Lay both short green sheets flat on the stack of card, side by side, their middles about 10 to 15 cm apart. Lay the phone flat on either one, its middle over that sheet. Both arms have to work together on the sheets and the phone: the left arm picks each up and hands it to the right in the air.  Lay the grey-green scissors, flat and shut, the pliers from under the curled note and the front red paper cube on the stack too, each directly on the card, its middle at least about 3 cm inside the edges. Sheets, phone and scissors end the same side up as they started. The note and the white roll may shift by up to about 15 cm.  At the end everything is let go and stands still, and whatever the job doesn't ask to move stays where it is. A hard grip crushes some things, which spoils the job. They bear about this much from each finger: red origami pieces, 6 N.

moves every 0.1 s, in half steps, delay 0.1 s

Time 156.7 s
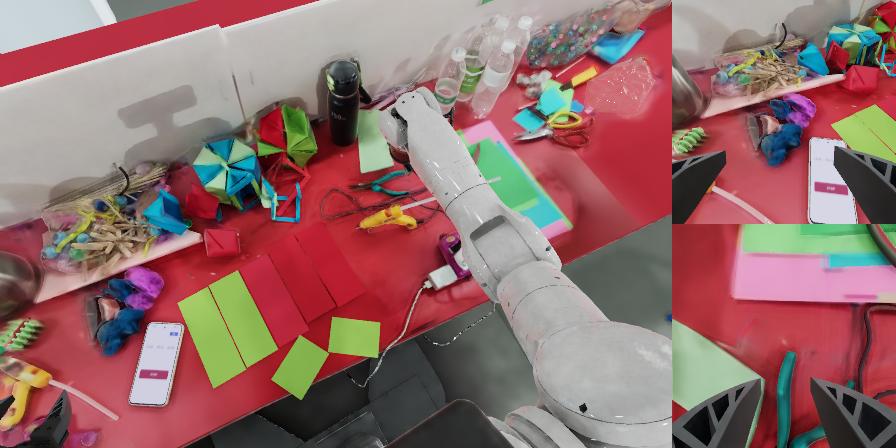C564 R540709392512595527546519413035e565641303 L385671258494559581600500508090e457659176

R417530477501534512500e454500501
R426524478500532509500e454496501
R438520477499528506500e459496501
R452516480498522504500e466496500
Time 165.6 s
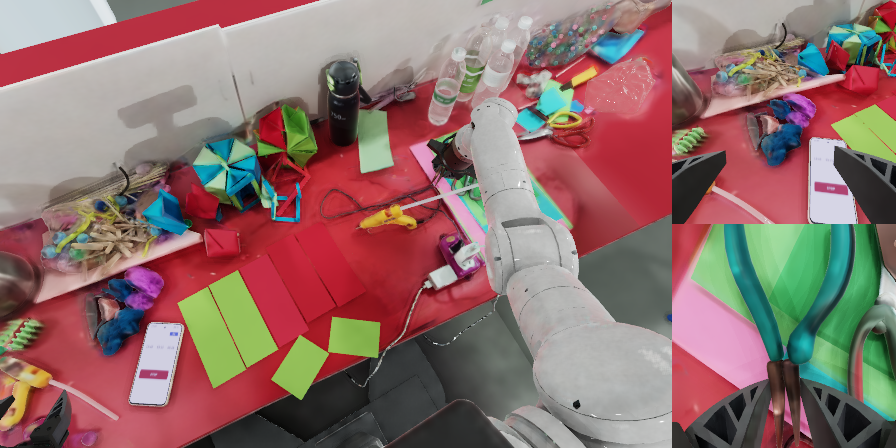C564 R568721394488596524582523448020e573640303 L385671258494559581600500508090e457659176

R510510498
R502504501
R500500500
hold
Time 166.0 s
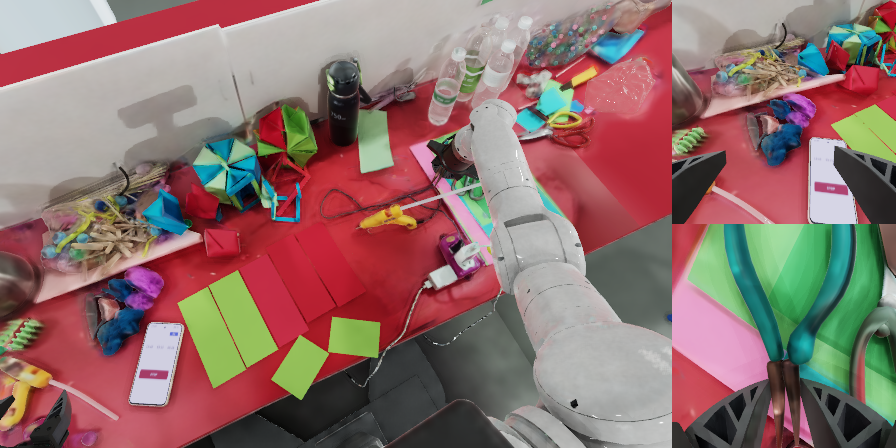C564 R569722394488596524582523448020e575639304 L385671258494559581600500508090e457659176

hold
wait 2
R500500500500500500515
R500500500500500500515
R500500500500500500512
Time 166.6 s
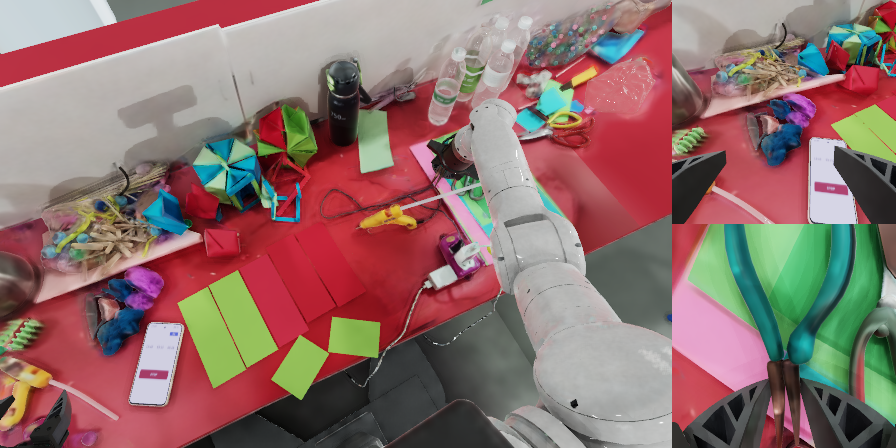C564 R569722394488596524582523448026e575639304 L385671258494559581600500508090e457659176

hold
hold
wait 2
R503482495
R506462489
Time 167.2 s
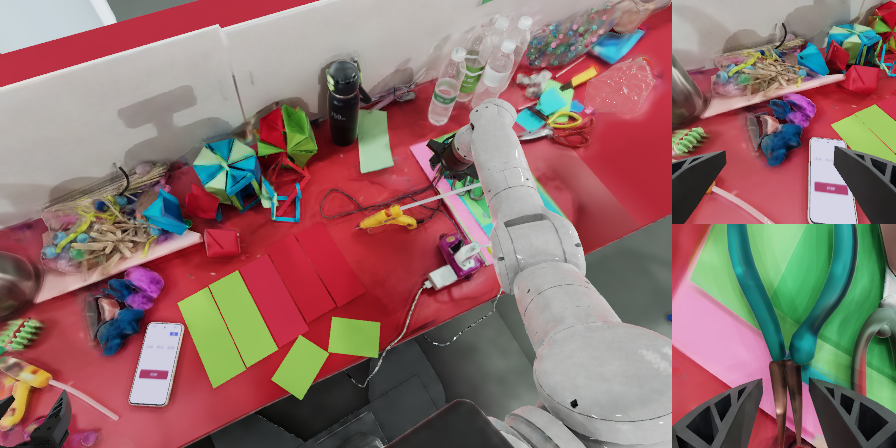C564 R569721393489597523582522448033e575640303 L385671258494559581600500508090e457659176

R484438487506496501540
R465426480508492502540
R440430476511488501540e521534455
R427436476513484500523e530524459
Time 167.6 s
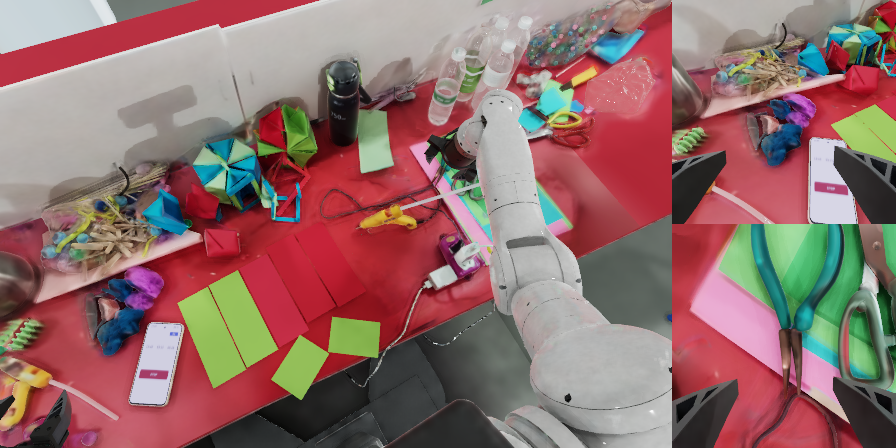C564 R565710389488596525584523451072e576647296 L385671258494559581600500508090e457659176

R424442468514480494511
R419440469515482497500
R430452475512484499500e520506483
R448464482509488500500e532492494
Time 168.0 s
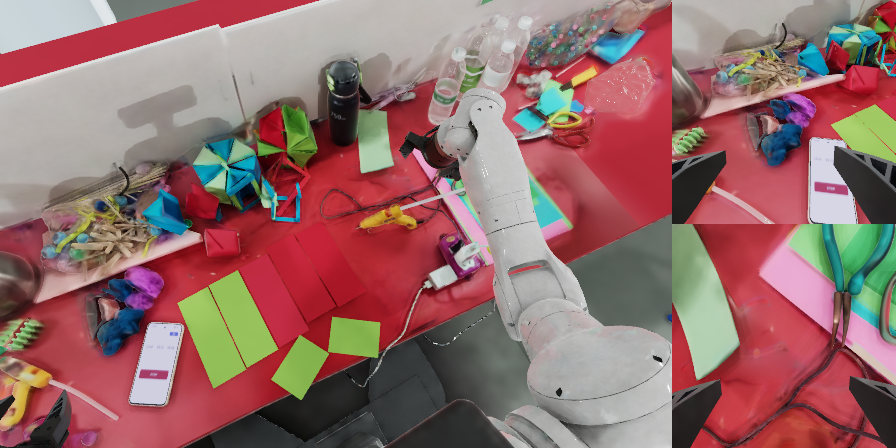C564 R550698383486594532589526463089e579651289 L385671258494559581600500508090e457659176

R482482491505494496500
R491494495
hold
hold
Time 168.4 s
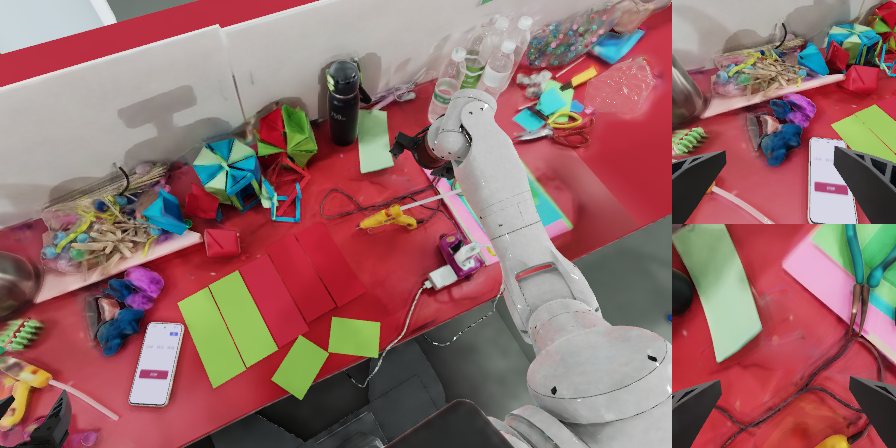C564 R546695381486593534591525467089e582650289 L385671258494559581600500508090e457659176

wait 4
R491504500e497500501
R467512494499498502500e489502503
R434524484497494501500e475506505
R400534475496490500500e462506508
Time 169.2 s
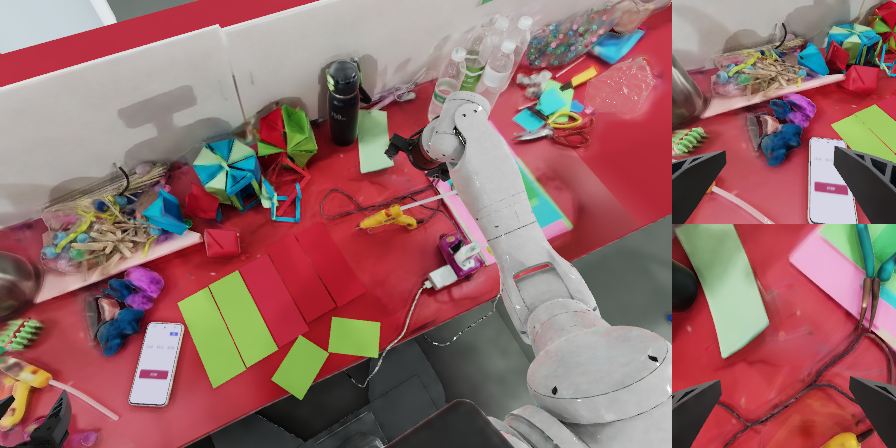C564 R542696381486593534591526467089e581651289 L385671258494559581600500508090e457659176

R370540464496488500500e452506511
R349540456496486498500e443506511
R334536446499482497500e434504511
R323530438504478497500e427502510
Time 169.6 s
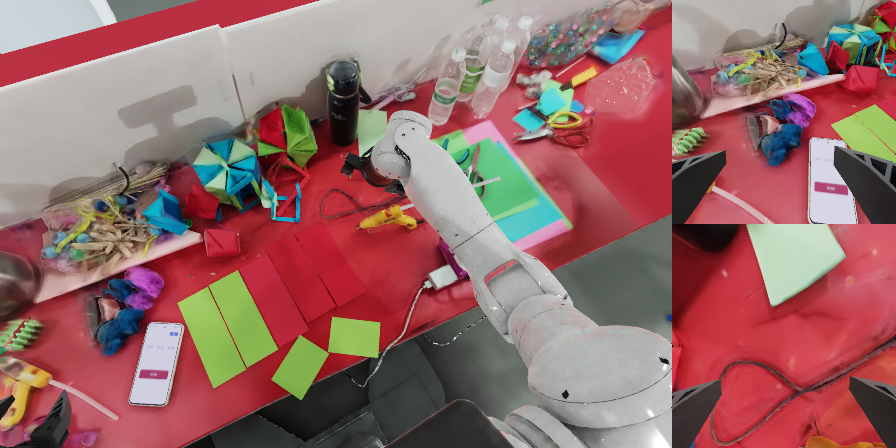C564 R515704373484594530593524474089e571652291 L385671258494559581600500508090e457659176

R320522430509476496500e426498509
R321512423513476496500e423492510
R327504422518474496500e421488509
R337496423521474495500e423484505
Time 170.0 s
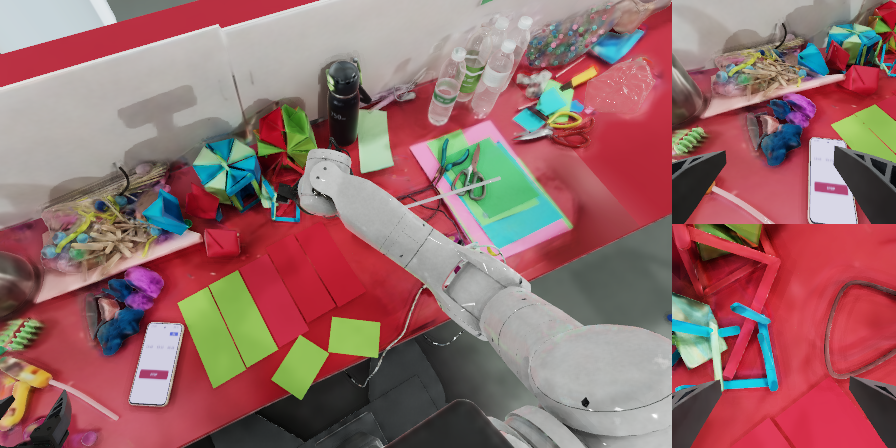C564 R480708359481592535597523490089e556651292 L385671258494559581600500508090e457659176

R352488425524474497500e426482504
R367480431528474499500e434482502
R386480437527476500500e442482499
R403478443524480501500e449482498
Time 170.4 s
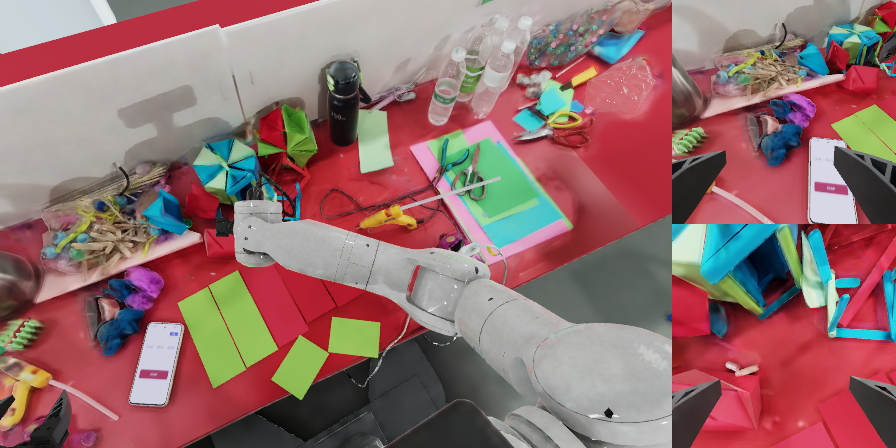C564 R451705345475585547597522511089e543648293 L385671258494559581600500508090e457659176

R426480455521484499500e458482499
R445484467518486500500e469486500
R468490483511492501500e482492500
R488496494e493496501
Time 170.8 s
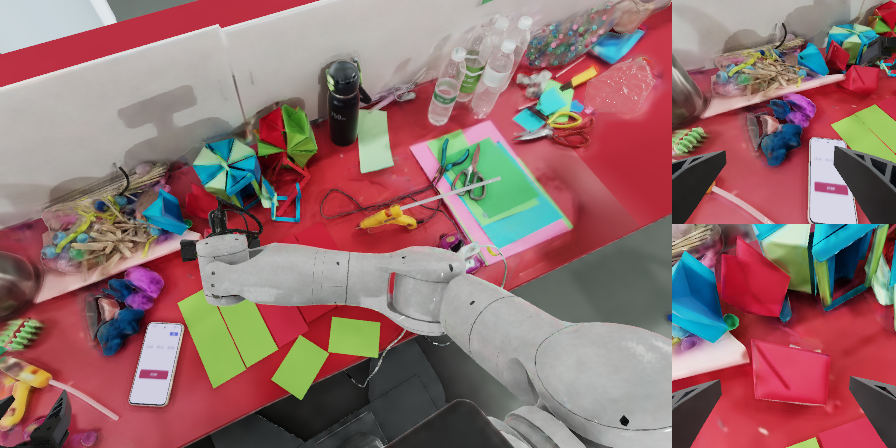C564 R437702336469578555595520524089e535645293 L385671258494559581600500508090e457659176

R496496503
hold
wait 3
R497508505e496498500
R492528516e487496495
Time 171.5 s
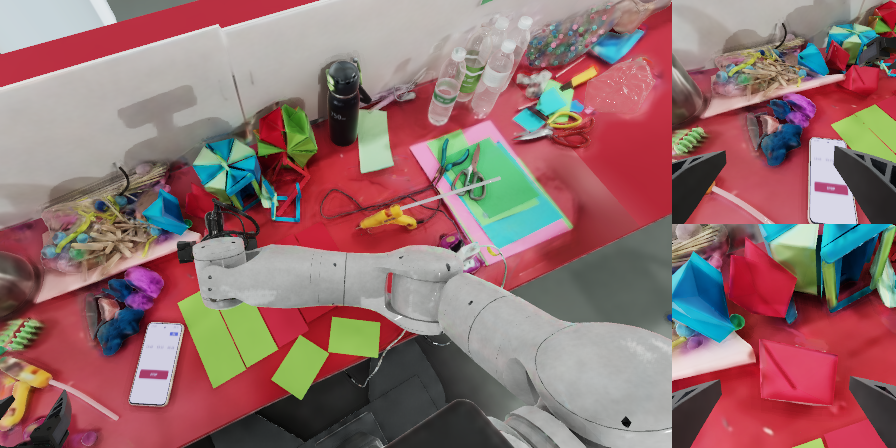C564 R436701336469577555595520525089e534644293 L385671258494559581600500508090e457659176

R492552529e477494493
R495562536e472492490
R501556537e473490491
R502536526e479492493
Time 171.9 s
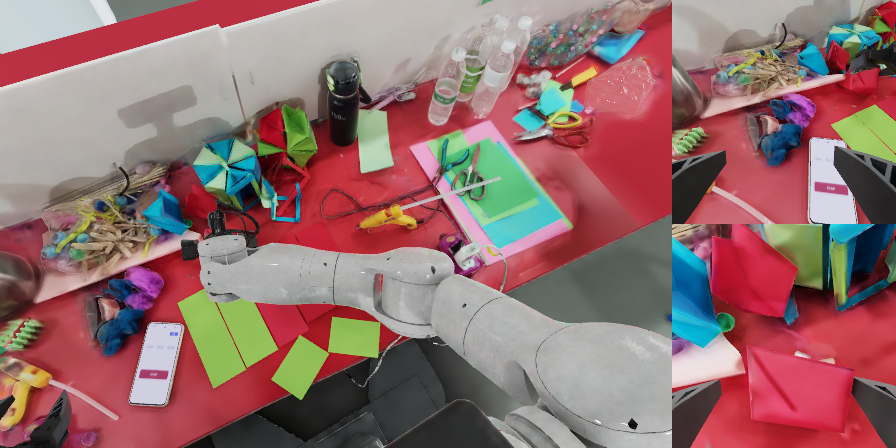C564 R434711342468577555595521525089e531643292 L385671258494559581600500508090e457659176

R503514513e490496497
hold
hold
hold
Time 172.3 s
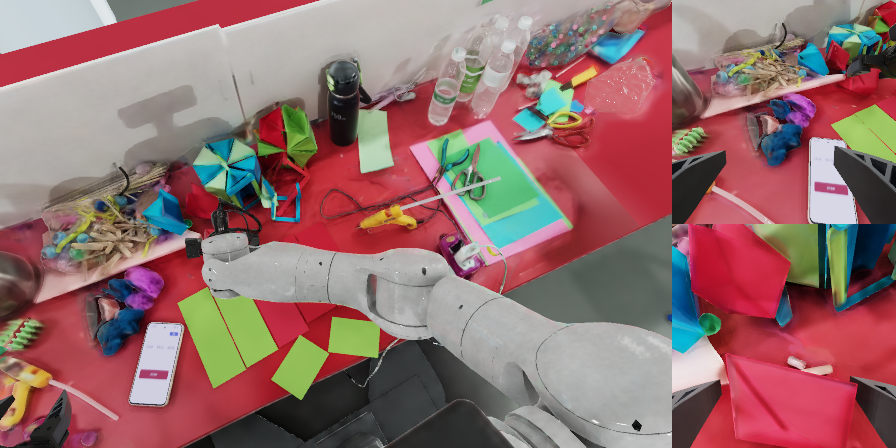C564 R434714344469577555595520525089e528643291 L385671258494559581600500508090e457659176

hold
R500500500500502500476
R500500500500502500476
R500500500500500500486
hold
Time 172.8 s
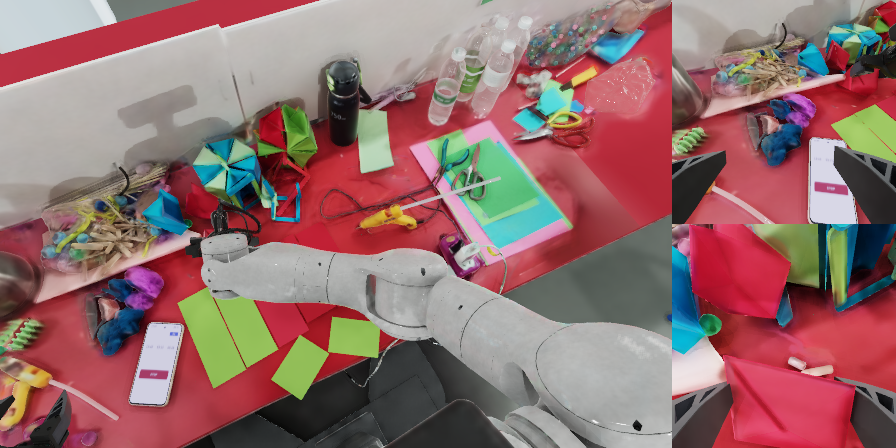C564 R434714344469577556595520524067e528643291 L385671258494559581600500508090e457659176

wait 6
R503488495
R505474487
R512448477
R519430472
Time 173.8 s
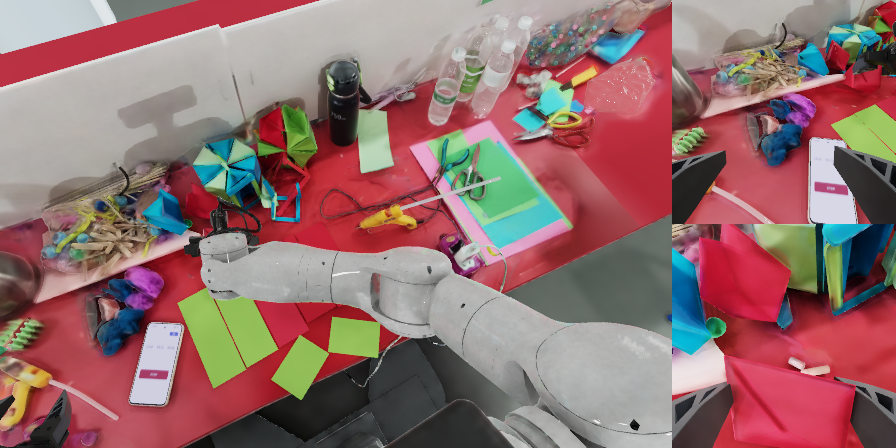C564 R435710343470577556595520524067e531643292 L385671258494559581600500508090e457659176

R540424489
R561430504
R582434524
R588434530
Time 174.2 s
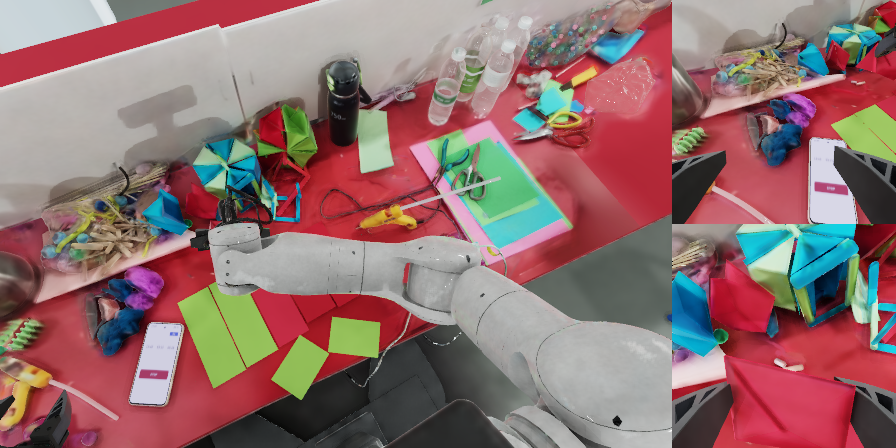C564 R445696341469577556595520525067e543644297 L385671258494559581600500508090e457659176

R590436535
R588438534
R589438533
R591436533
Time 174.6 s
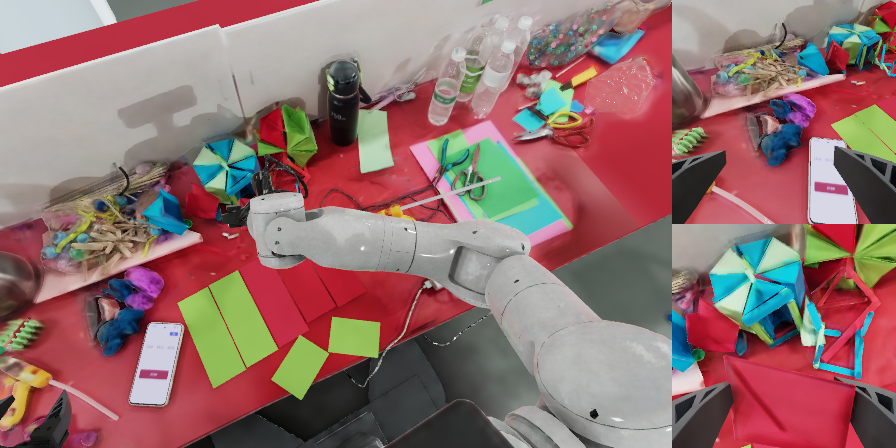C564 R463683348469577555595520525067e560642303 L385671258494559581600500508090e457659176

R589436533
R588438534
R590438535
R590438535
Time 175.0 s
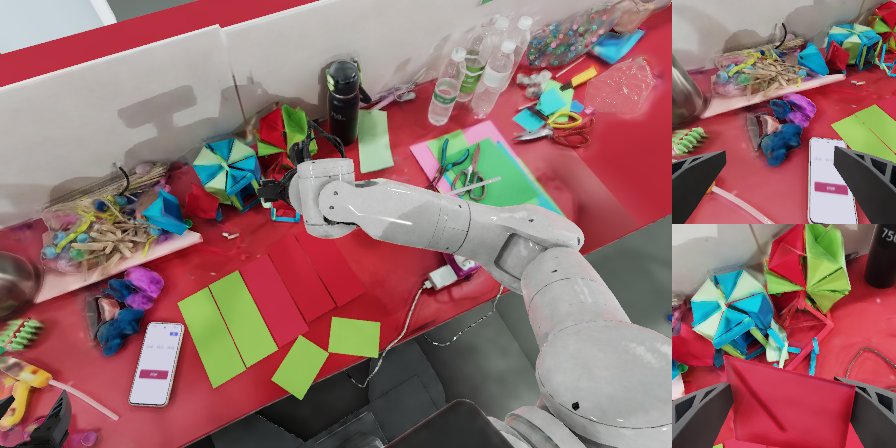C564 R480670354469577555595520525067e576636305 L385671258494559581600500508090e457659176

R590436535e583438509
R591436533e585428506
R595432538
R595434538
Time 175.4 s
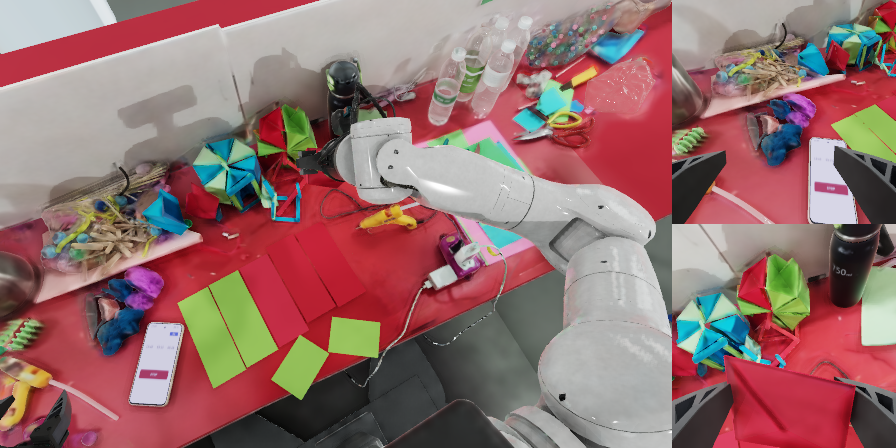C564 R498658360469578555595521525067e592625306 L385671258494559581600500508090e457659176

R594432540
R593432537
R588436534
R584438534
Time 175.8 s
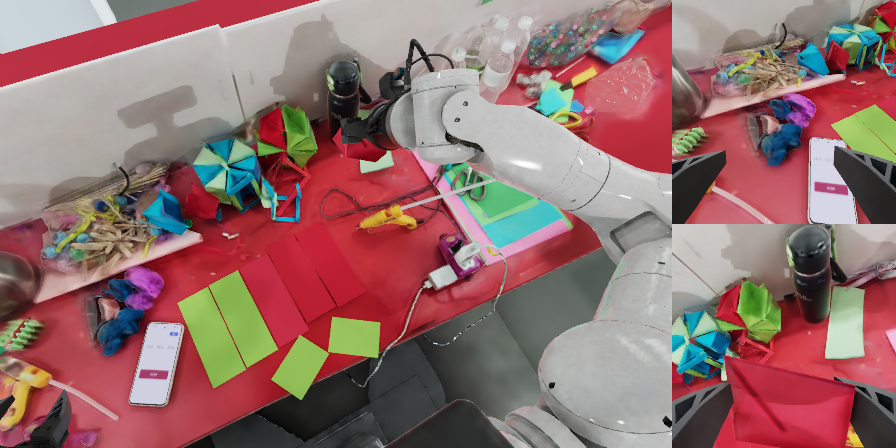C564 R516645366469578555595520525067e606613302 L385671258494559581600500508090e457659176

R563456526e537450476
R544470520e524464483
R521490507
R507498504
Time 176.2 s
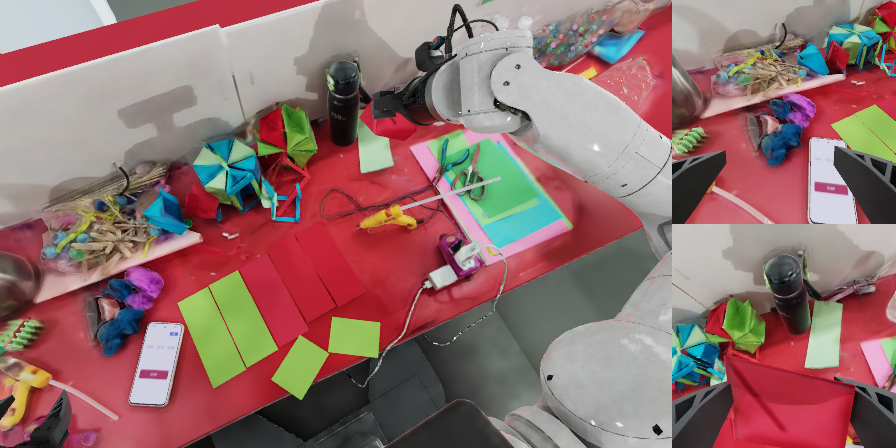C564 R527637371469577556595520525067e613605298 L385671258494559581600500508090e457659176

R500502500
hold
R502502501e500500500
R505508503497502501500e501502498
R514516507496506503500e505502496
R520522513494508503500e506502492
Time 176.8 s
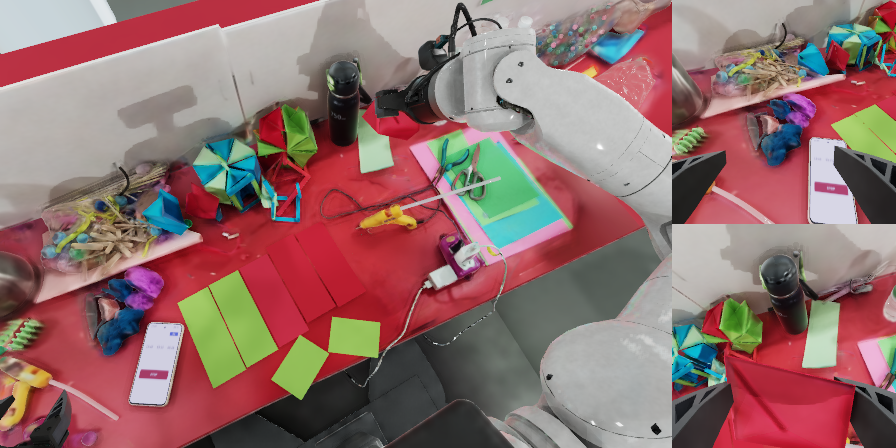C564 R528638371469578555595521523067e614604297 L385671258494559581600500508090e457659176

R529528517494510503500e507500490
R537534519494512503500e511500488
R547540522491514504500e512500486
R554544526491516504500e512498486
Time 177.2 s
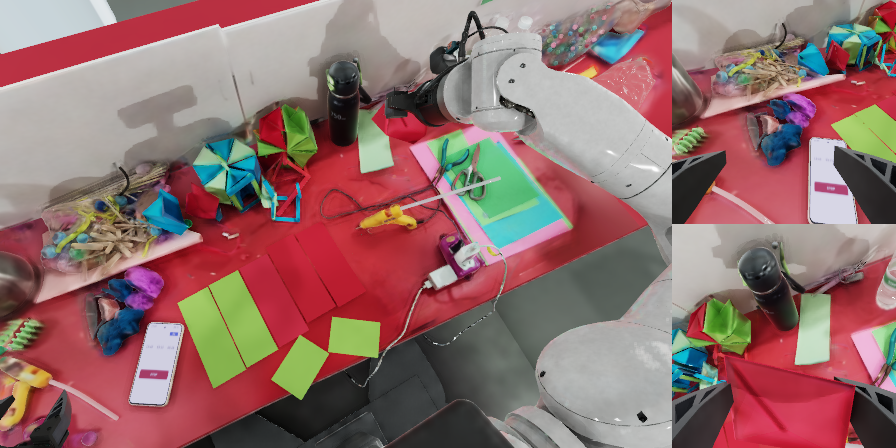C564 R534644375471579554596525516067e616605295 L385671258494559581600500508090e457659176

R561546529491518504500e513496484
R568550529491518504500e513494484
R578552532492520503500e514490482
R586552533493520501500e513486484
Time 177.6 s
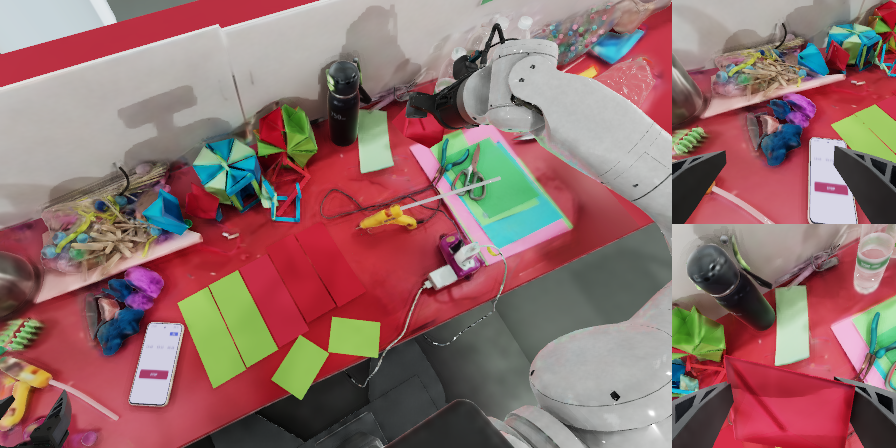C564 R546653380474582552596529503067e618604292 L385671258494559581600500508090e457659176

R591550533495520502500e512484486
R598548533496522500500e512482486
R602544533497522496500e510480489
R604540534500520496500e506476492
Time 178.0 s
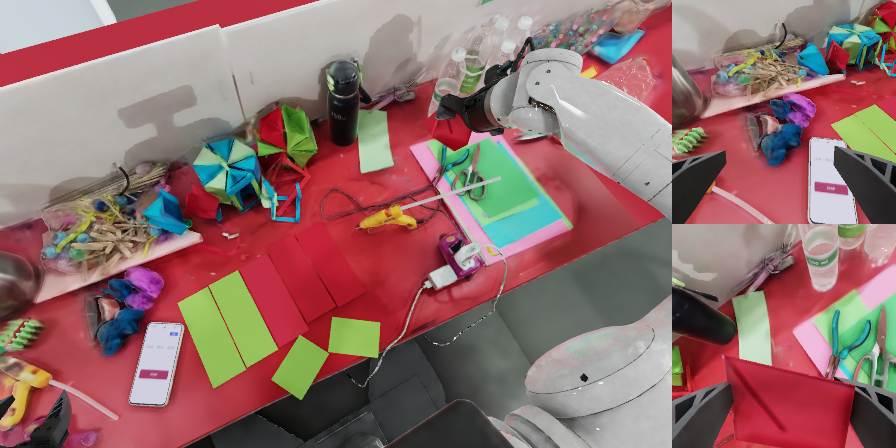C564 R564664387480583552595530488067e621601289 L385671258494559581600500508090e457659176

R603536531502516496500e505476496
R603532531503514495500e503476499
R605528532505514491500e499482502
R593526533505512491500e495484509
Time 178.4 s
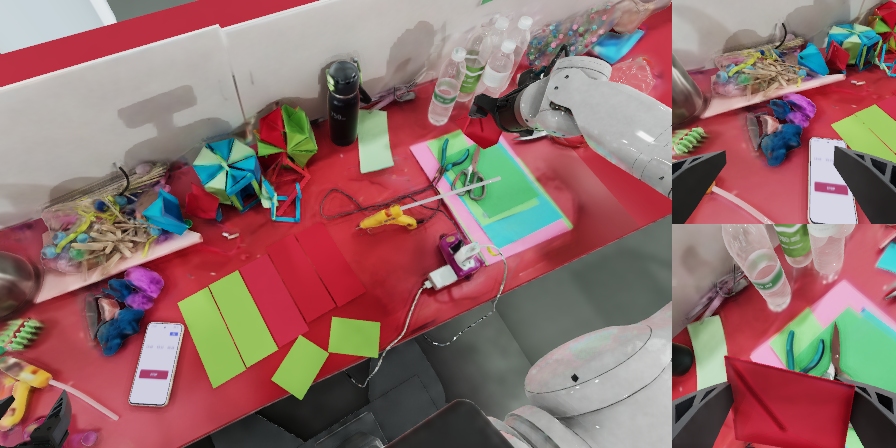C564 R584670393488583555594527478067e621596288 L385671258494559581600500508090e457659176

R585522532505508494500e490476515
R576520535505506494500e484466521
R576522535506504492500e481458528
R571522537507500490500e474452536
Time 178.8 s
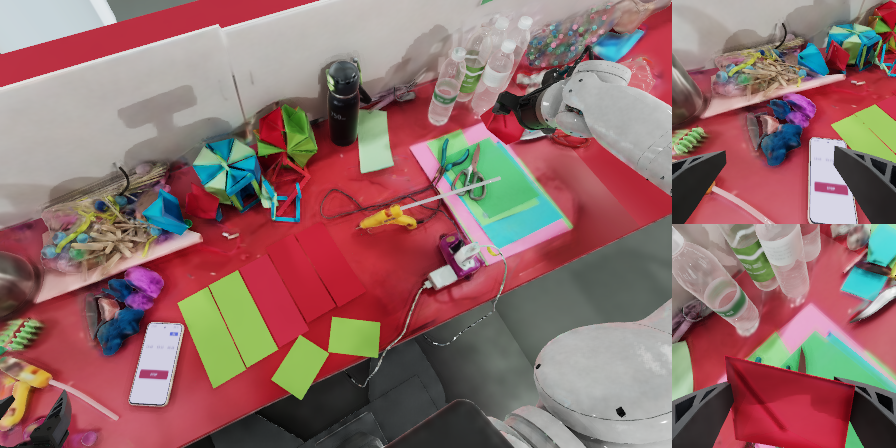C564 R598674399494581558594525475067e621597289 L385671258494559581600500508090e457659176

R569524540510498489500e469450543
R555526533507496490500e465450545
R530530525505494494500e462452548
R520534522505492496500e461454550
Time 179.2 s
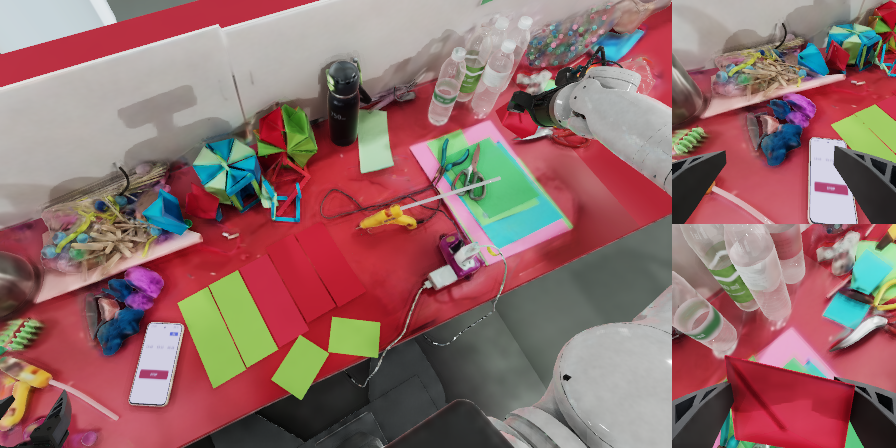C564 R609678406497577563596521479067e618599293 L385671258494559581600500508090e457659176

R515540515503492495500e458456550
R511544510502492496500e455458551
R506548505501490498500e455462551
R506550501499490497500e456466549
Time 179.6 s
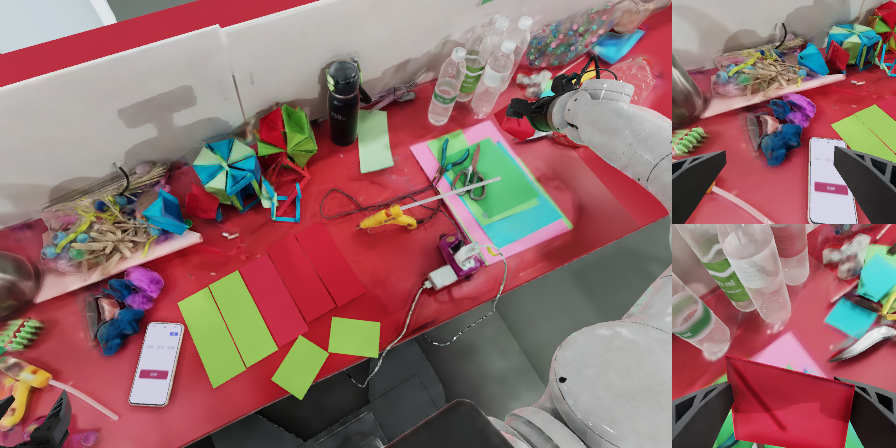C564 R611685410495576565597519486067e615603296 L385671258494559581600500508090e457659176

R505552496498492499500e457470548
R503554490500492500500e459474544
R505554487498492499500e461476541
R505552482497492501500e464480540
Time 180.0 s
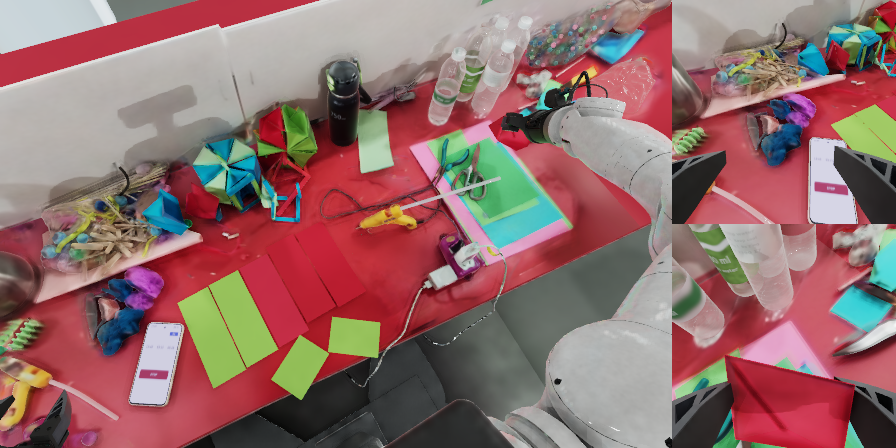C564 R612695409490576565598519492067e611607299 L385671258494559581600500508090e457659176

R505548482497494501500e466480536
R506544480498496499500e469482534
R503540481497496501500e470482532
R503534481e473482531
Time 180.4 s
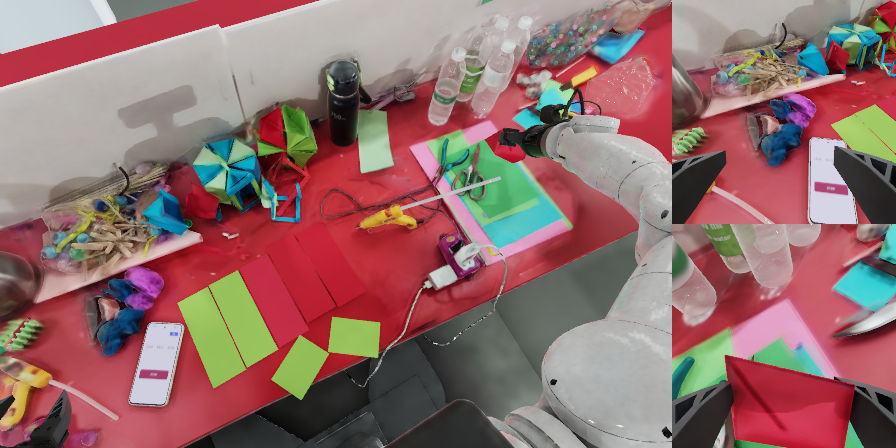C564 R612704406487576563598520496067e609611300 L385671258494559581600500508090e457659176

R506528485498498499500e474480529
R504520488e475478530
R504512493500498500500e475474530
R502506496e477472531
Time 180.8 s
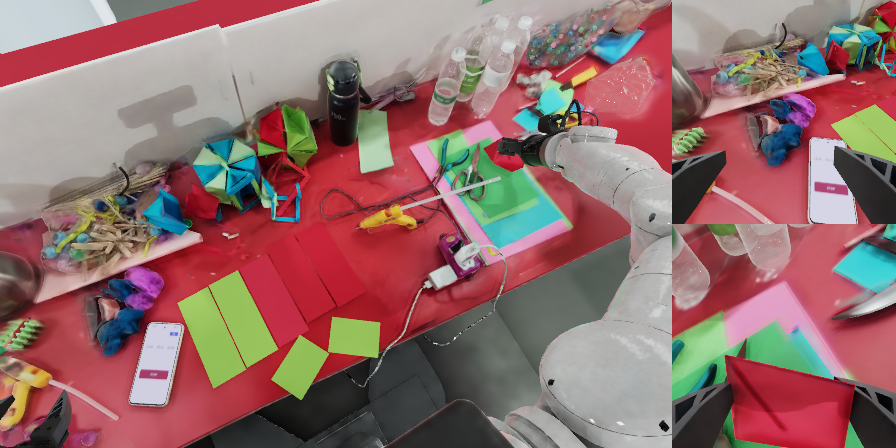C564 R613709403486577562598520498067e609614300 L385671258494559581600500508090e457659176

R501504498e477470531
Re477470531
Re478468529
Re478468529
Re478468529
Re478468529
Re478468529
Re503516490
Re507534479
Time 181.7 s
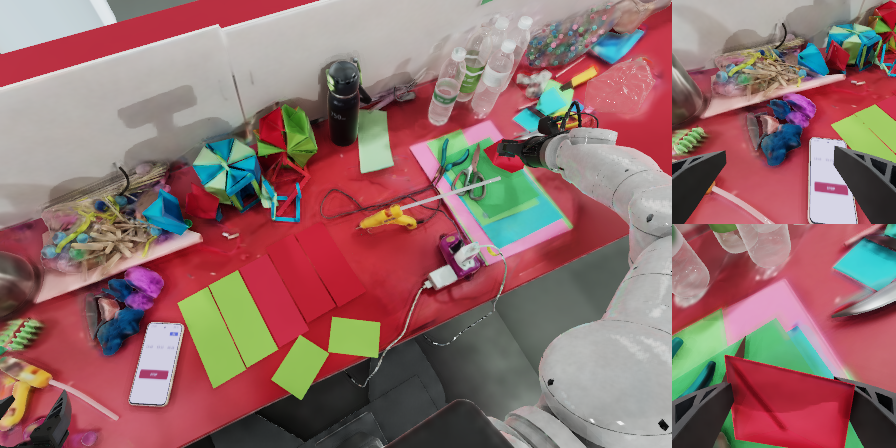C564 R613710402486577562598519499067e608615299 L385671258494559581600500508090e457659176

R498496504e505544473
Re500554470
R512512486e491568466
R516512486e481580463
